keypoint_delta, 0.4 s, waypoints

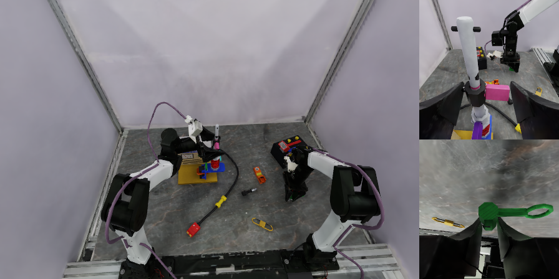R 350 852 387, -15 98 -9, 99 15 -7, 24. L 29 610 504, 98 -12 14, 14 -1 -99, 79. Camera 893, -1 76 66, 100 2 0

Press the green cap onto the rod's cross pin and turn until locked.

R475435499504499532456495541 L497479503500503492501503501
